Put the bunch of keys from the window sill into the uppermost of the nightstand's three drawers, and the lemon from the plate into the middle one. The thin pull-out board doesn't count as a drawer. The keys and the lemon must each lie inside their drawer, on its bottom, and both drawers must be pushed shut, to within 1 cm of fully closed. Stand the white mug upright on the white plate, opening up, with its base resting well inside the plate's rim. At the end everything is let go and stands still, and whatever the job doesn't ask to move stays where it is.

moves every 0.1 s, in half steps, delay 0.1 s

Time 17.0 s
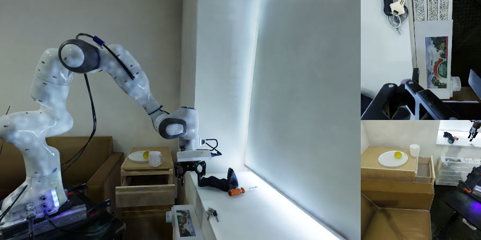C507 R512600440503600503400504496065e417466415

R561524443495498507500
R566528439495498507500
R557528446493498505500
R550532451493498505500
R541532456493498505500
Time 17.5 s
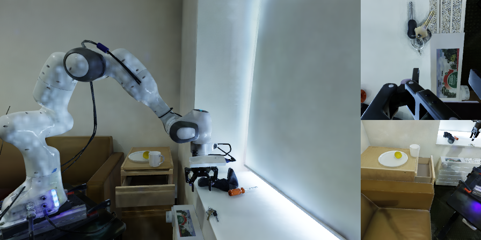C507 R524604431502600504400502496065e424474412

R534528461493498505500
R530524462493500505500
R523520465491500505500
R519516468491498505500
R516514472491498503500
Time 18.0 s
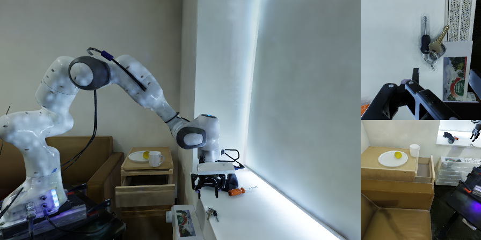C507 R529608426501600504400501496065e428479410

R514512474491498503500
R512512474491498503500
R510512473493498505500
R508510477493500505500
R505508481493500505500
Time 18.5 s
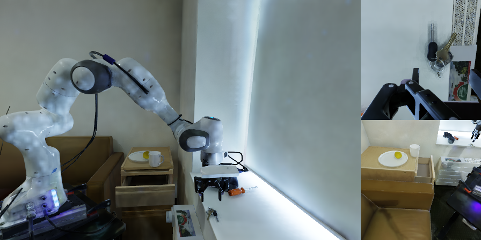C507 R531609424501600504400502495065e430482409

R500506484493500503500
R498504486491498503500
R496502485491498503500
R496500485491498503500
R498500488493500503500
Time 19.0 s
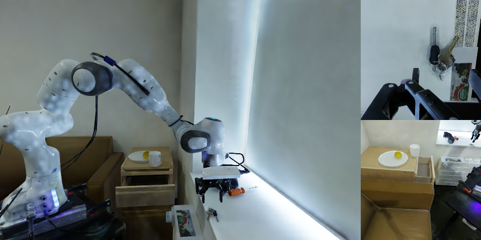C507 R532610423501600502400501495065e430483409

R499500492
hold
hold
hold
hold
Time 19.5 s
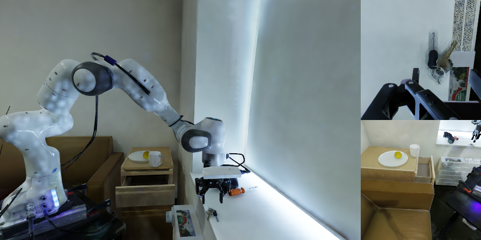C507 R532610422500600500400500494065e430483409

hold
hold
hold
hold
hold
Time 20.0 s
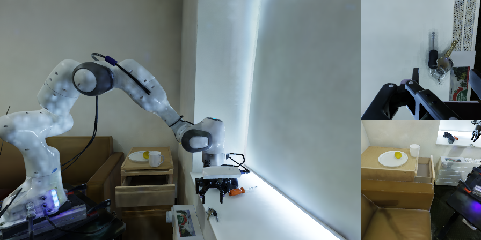C507 R532610422500600500400500495065e431483410

hold
R498506500
R498512500
R498514500
R500518498
R502520498500498500500
R504518499
R504518499
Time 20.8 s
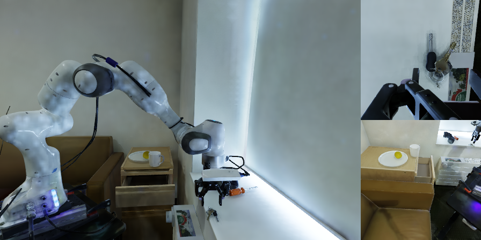C507 R531613422498600500400498495065e431484409

R504520499
R506518499
R506518501501496496500
R508518501
R508518501
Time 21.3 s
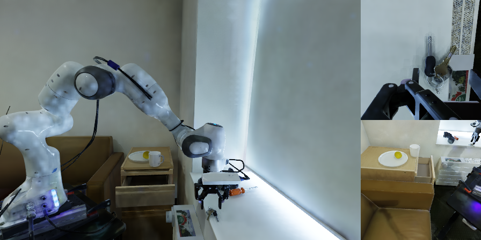C507 R530616421497600500400497494065e432486409

R510520501
R510520501
R510518503
R510520503
R510520503
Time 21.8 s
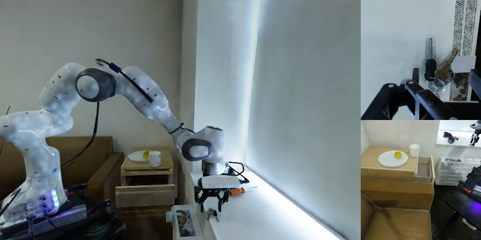C507 R530619421497600500400497494065e433488409

R510518501
R510520501
R510520501
R510518503
R510520503
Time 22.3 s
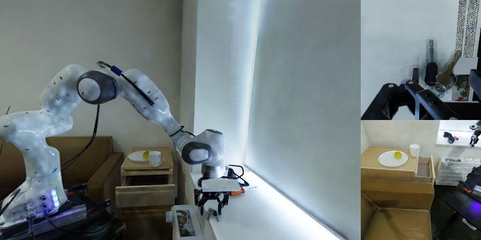C507 R530623421497600500400497494065e434490409

R510520503
R510522503
R500500500500500500500
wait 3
R500496500
R500492500
R500492500500500500460
R500492502500500500460
R498494502500500500460
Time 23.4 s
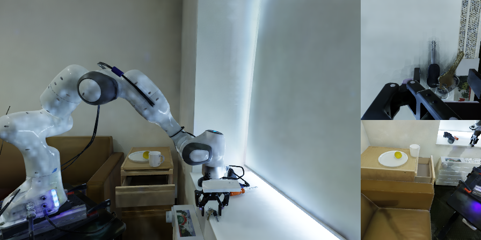C507 R532622421498600499400498494053e435490409

R491498503500500502460
R491502503502500500460
R490500502502500500460
R490500502502500500460
R490500502502500500460
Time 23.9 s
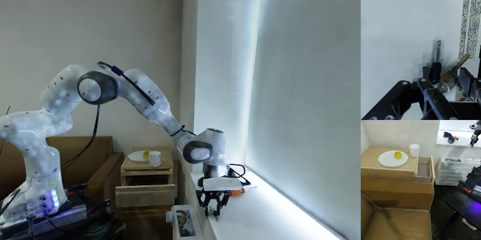C507 R532621420498600499400498494041e434490409

R490500502
R490500502
R489500504
R490500502
R490478502
R490456502
R491414503
R491378503
R491354503
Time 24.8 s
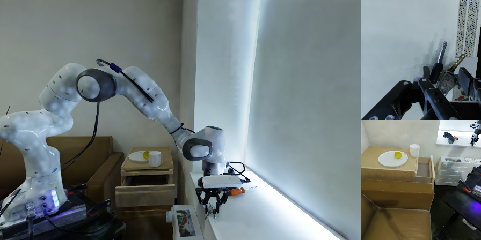C507 R532615421498600499400498494040e432486409

R490344502
R488384502
R488430502
R488470502
R490492502504496503490
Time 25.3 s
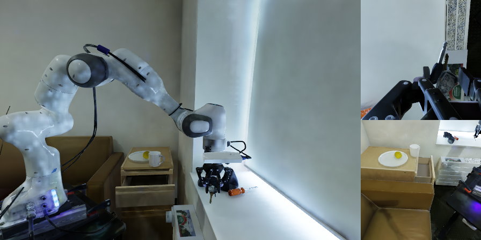C507 R531596420499600498400499496039e426477410

R493496503504496503490
R497492504
R502488502
R502490502
R502490500
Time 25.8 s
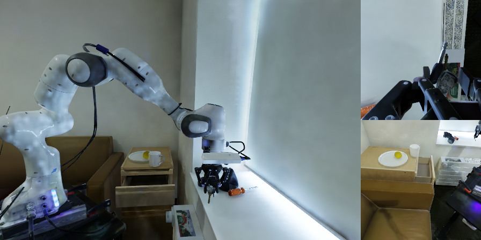C507 R530597421498600499400498494039e426476410

R502492500
R502494500
R504498501
hold
hold
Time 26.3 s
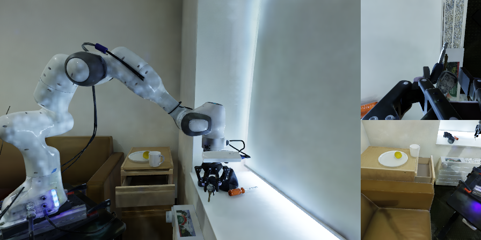C507 R530595421498600500400498494039e425476410

hold
hold
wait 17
R479502521
R461506545502500500490
R442508564
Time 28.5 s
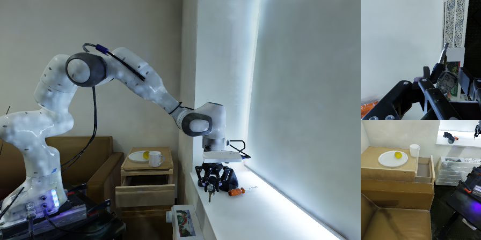C507 R530596422497600500400497493039e426476410

R443504558
R436498559503504496490
R430494560503506494490
R421494567503506494490
R429492552501506496490
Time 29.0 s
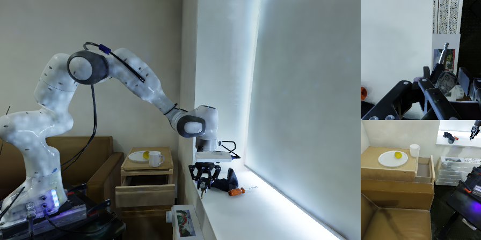C507 R522599435496600502400496493039e424473413

R427494554501506496490
R427494558501506494490
R421496565503506494490
R431494552503506496490
R429494554503506496490
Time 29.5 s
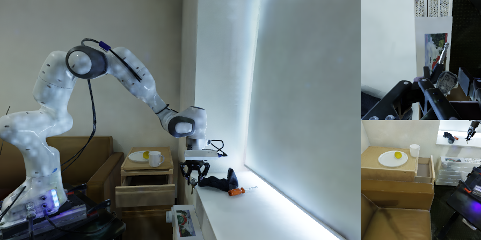C507 R512601447496600503400496494039e420469417

R427494556503506494490
R422496563503506494490
R432494550501506494490
R431492552501506496490
R429492554501506494490
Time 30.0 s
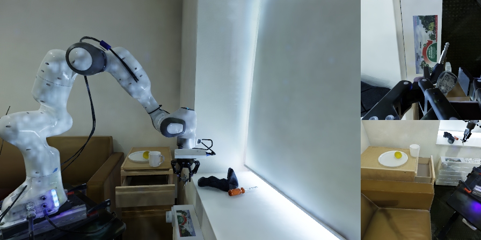C507 R503602458496600505400496495039e417466420

R424494561503506494490
R434494549501506494490
R432494550501506496490
R431494552501506496490
R426494562503506494490
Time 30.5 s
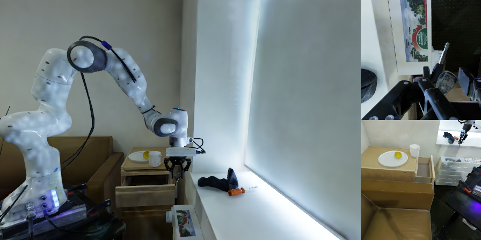C507 R494603468496600506400497496039e415464423

R436494547503504494490
R434494549503504494490
R432494550503506494490
R426494560503506494490
R436492547501506494490
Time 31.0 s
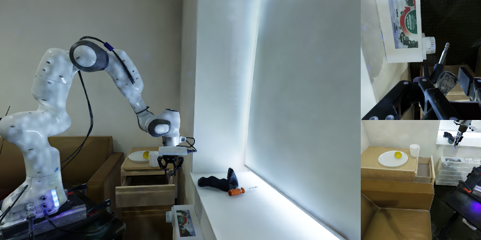C507 R484605481497600509400497497039e413462427

R434492549501506494490
R434494551501506494490
R429496556503506494490
R441494544503504494490
R439494545503504494490
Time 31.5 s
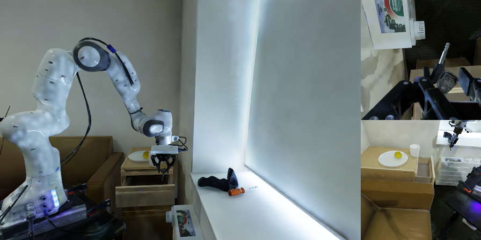C507 R475606492497599510400497498039e411462431

R436494547503504494490
R431496556503506494490
R441494544501504494490
R438494547501504494490
R438494547501504494490
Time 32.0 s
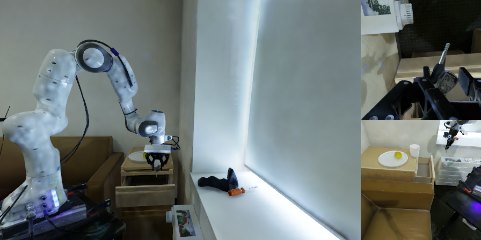C507 R464608504496599512400497499039e410461436

R433496555503504494490
R445496540501504492490
R445498542501504492490
R442502546503504492490
R437504553503504494490
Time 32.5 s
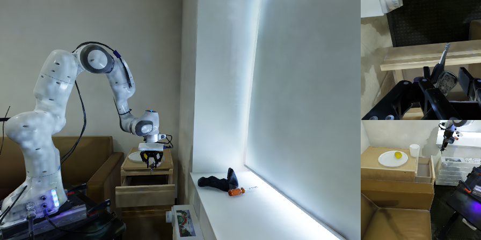C507 R455608515497599513400497500039e408461442

R449504541503502494490
R447506545503502494490
R446508549505504495490
R441510558505504495490
R450510547505502497490
